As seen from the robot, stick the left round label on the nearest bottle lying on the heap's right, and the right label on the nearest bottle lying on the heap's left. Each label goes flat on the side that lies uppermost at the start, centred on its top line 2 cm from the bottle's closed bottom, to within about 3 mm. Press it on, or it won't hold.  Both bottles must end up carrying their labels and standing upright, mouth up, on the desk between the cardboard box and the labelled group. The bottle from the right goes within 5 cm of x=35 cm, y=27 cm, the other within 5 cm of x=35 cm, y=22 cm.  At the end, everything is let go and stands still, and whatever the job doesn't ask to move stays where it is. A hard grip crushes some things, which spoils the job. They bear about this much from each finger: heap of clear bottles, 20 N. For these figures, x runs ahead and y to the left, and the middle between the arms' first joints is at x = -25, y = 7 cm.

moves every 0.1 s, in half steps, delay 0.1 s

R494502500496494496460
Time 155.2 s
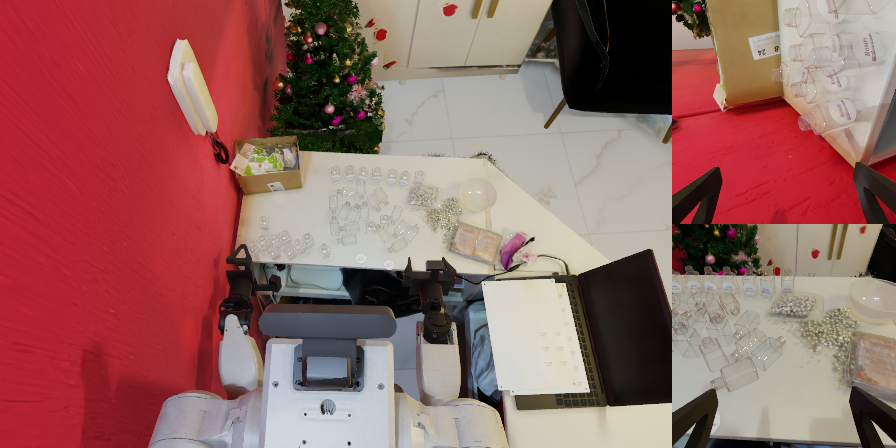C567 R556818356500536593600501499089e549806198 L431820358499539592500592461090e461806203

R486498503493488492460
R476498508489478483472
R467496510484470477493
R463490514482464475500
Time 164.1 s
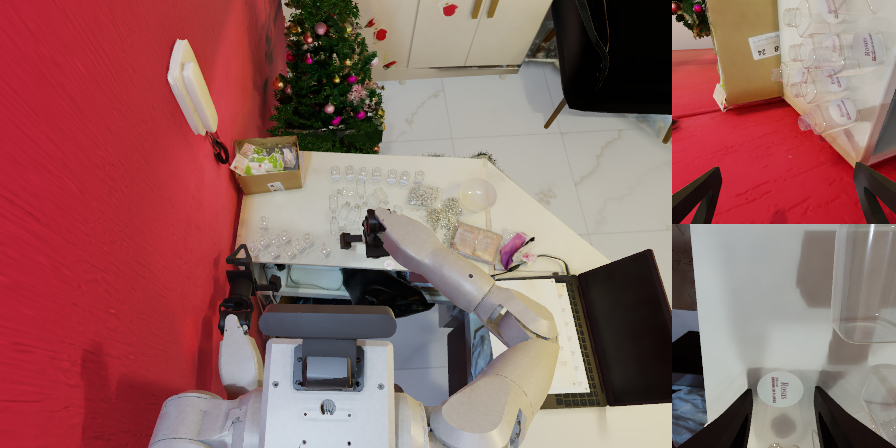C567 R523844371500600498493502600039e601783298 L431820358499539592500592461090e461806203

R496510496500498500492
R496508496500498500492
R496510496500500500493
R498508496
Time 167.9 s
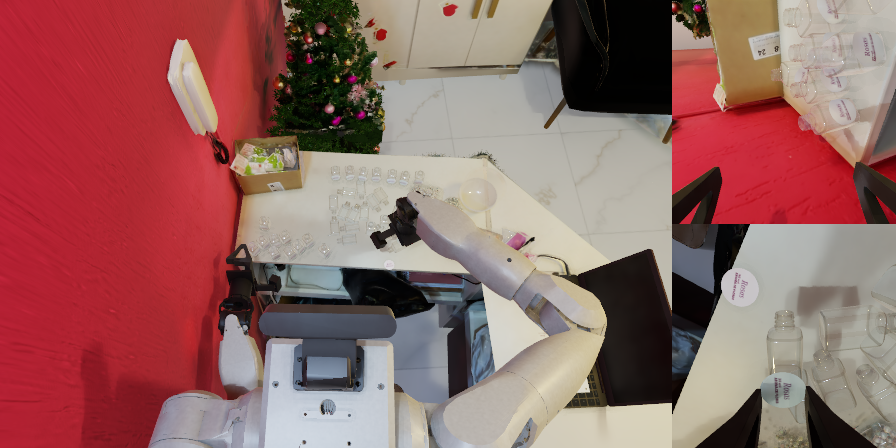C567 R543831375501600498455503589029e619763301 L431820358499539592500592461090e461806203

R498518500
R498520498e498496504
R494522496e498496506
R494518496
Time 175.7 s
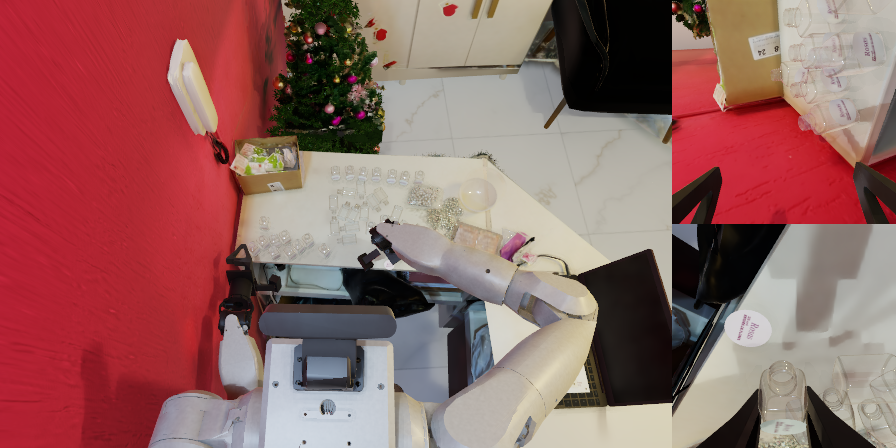C567 R537835370518597514448497585028e616762305 L431820358499539592500592461090e461806203

R437458524489514539500
R423474519487514541500
R415480518485512541500
R411480520487512543500
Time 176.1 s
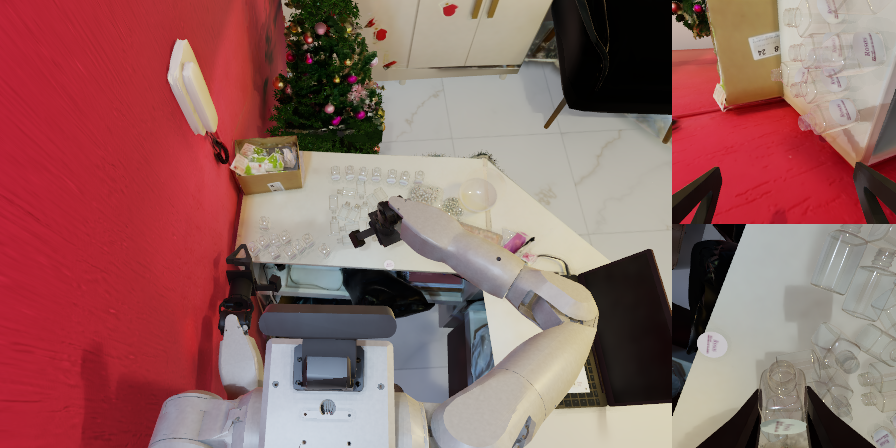C567 R525825376491599507460490591028e614763305 L431820358499539592500592461090e461806203

R413478524489514543500
R413482524487514541500
R413490520485512541500
R403496522487512543500
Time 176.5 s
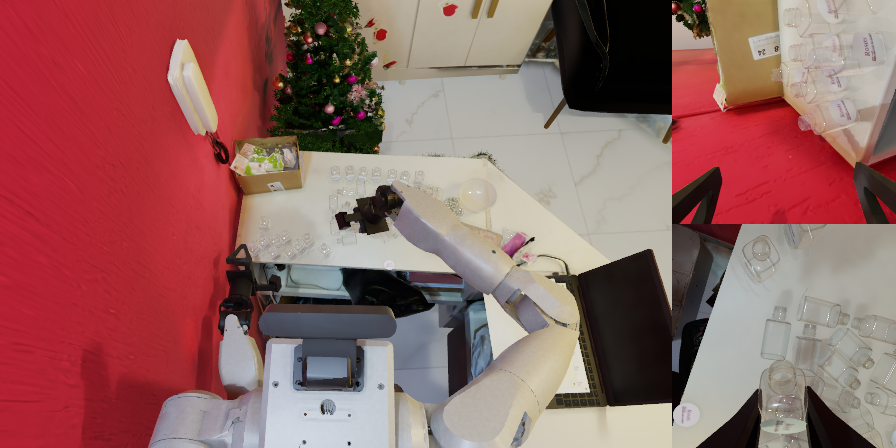C567 R506819382459591501474487596028e605772305 L431820358499539592500592461090e461806203

R397500523487512543500
R393510523487512543500
R389514525487512543500
R387520526487512543500
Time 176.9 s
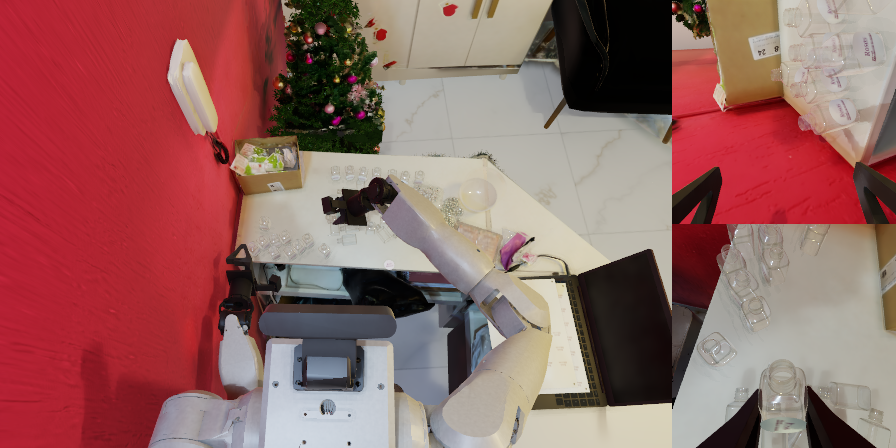C567 R487819388434575500487488598028e592782305 L431820358499539592500592461090e461806203

R387522526485512543500
R387520526485512543500
R387518526485514543500e387552485
R393520523487514543500e387546481
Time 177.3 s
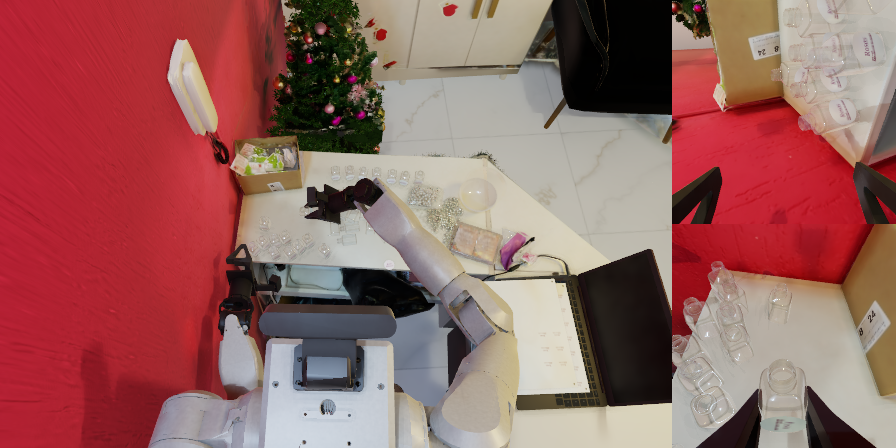C567 R469823394417556501497494600028e577791304 L431820358499539592500592461090e461806203

R397522521487512545500
R421540513490506529500
R442554508495502510500
R468546508
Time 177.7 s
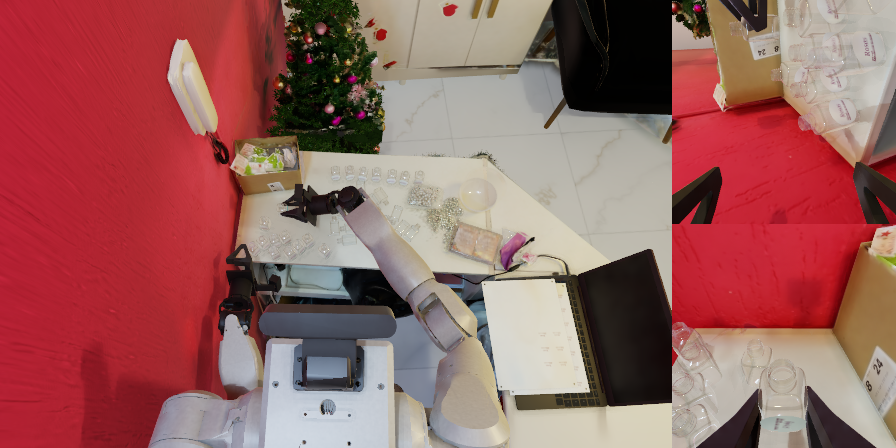C567 R450830397406535504505501600028e558797302 L431820358499539592500592461090e461806203

R487534511
R497518510
R498510506
R498506502
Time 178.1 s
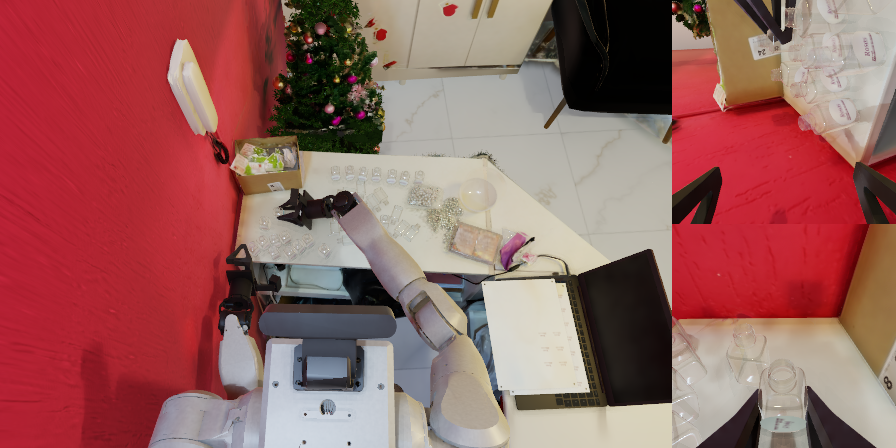C567 R450836398407536505506501600028e554797303 L431820358499539592500592461090e461806203

R496506502
R498508502
R500508502
R500504502
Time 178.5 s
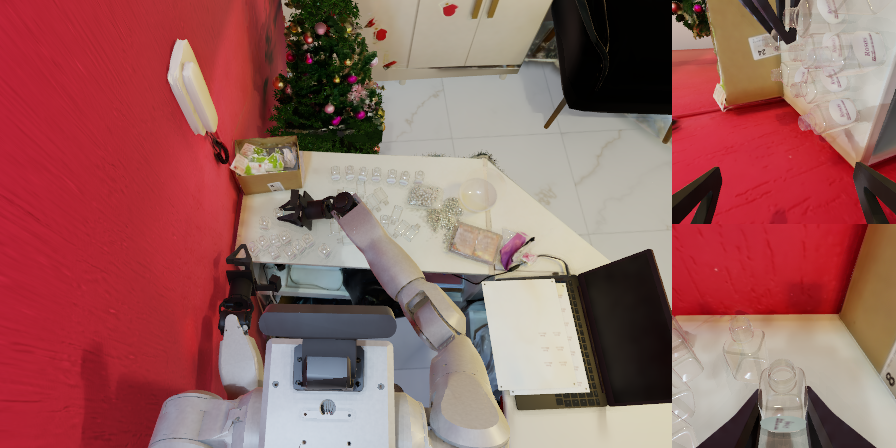C567 R450837398406535505506501600028e553797303 L431820358499539592500592461090e461806203

hold
hold
hold
R498504502
R498508502
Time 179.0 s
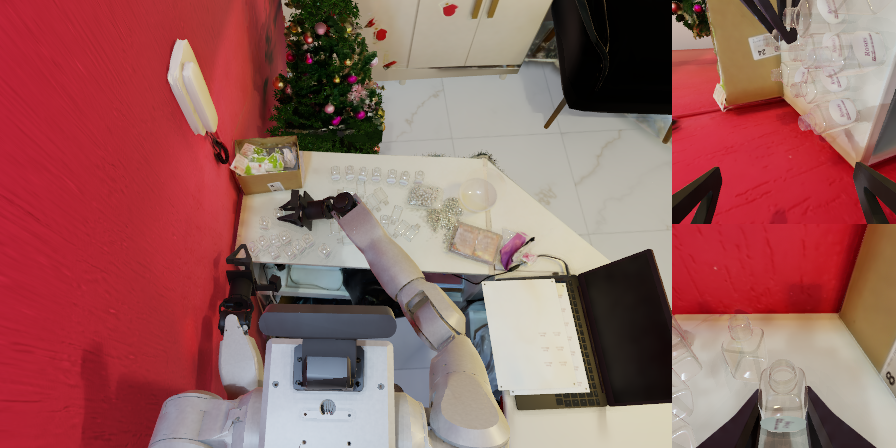C567 R449838398406535505505501600028e552797303 L431820358499539592500592461090e461806203

R500508500
R502506500
R504504500
R504504500
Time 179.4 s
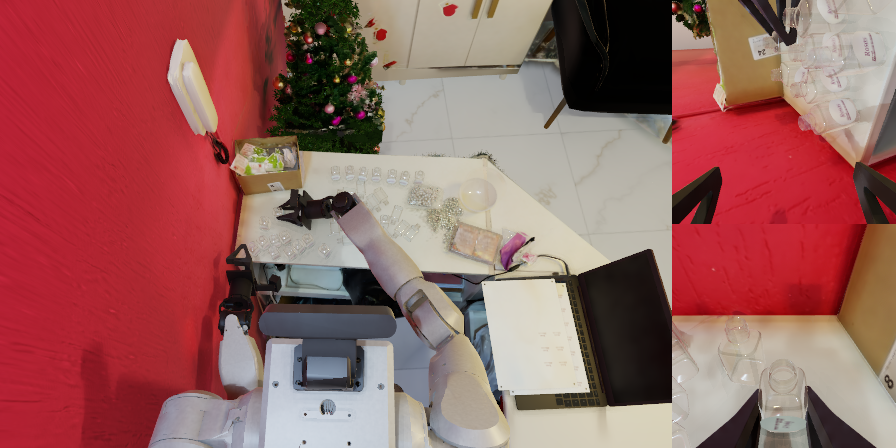C567 R449838399406534505505500600028e552797303 L431820358499539592500592461090e461806203

R504504500
R504504500
R502502500
R502502500500500500520
R502502500500500500520
R502500500498500500513
hold
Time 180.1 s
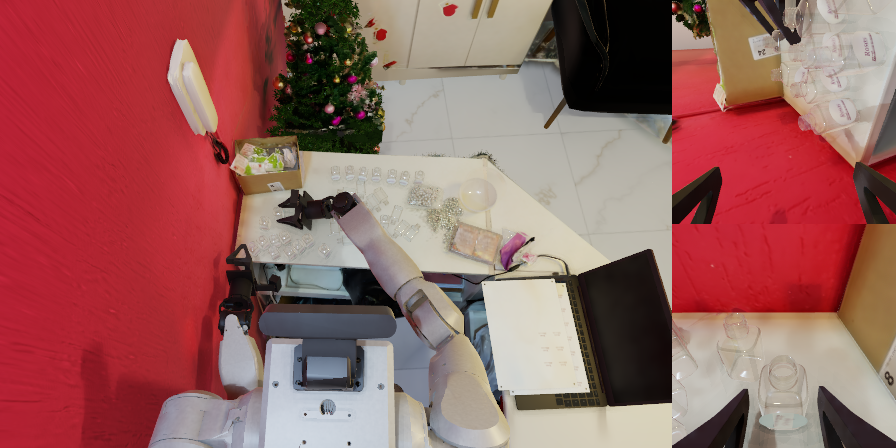C567 R449838399407535505505501600047e552797303 L431820358499539592500592461090e461806203

hold
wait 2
R510488499
R522478501
R550462493502500496500
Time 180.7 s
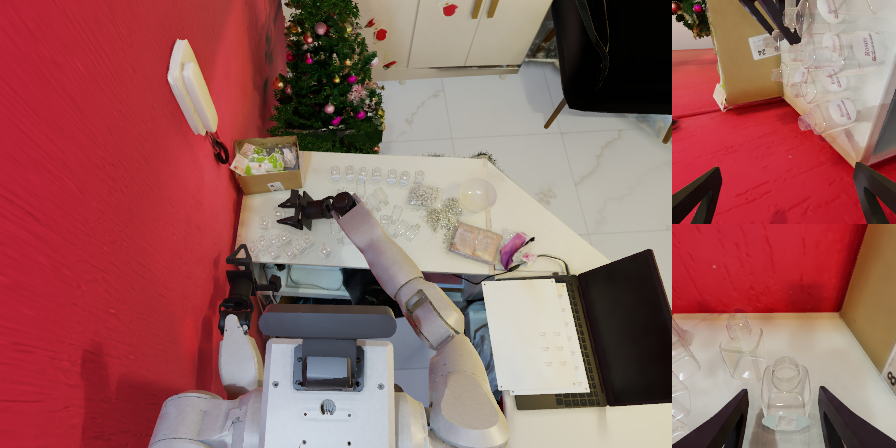C567 R449836398406535504504501600047e555797303 L431820358499539592500592461090e461806203

R578452491501502492500
R597452476500500476500
R573474479501500478500
R572468467502496470500
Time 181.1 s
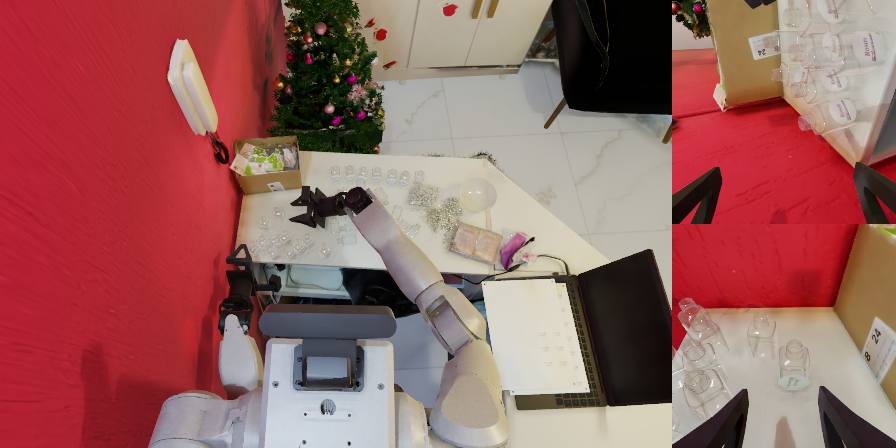C567 R462828395410543504505501600047e566797300 L431820358499539592500592461090e461806203

R544480473501496478500
R559464460502494472500
R590462464503498460500
R615462452505494452500
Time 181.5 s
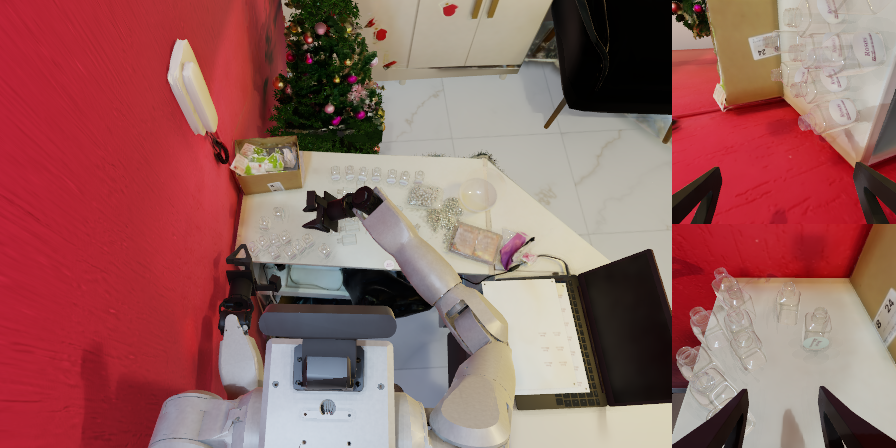C567 R474824385422563500501502600047e582792299 L431820358499539592500592461090e461806203

R623472458505496450500
R624490462505496450500
R619504456503496450500e584446496
R617508456503494452500e576446495
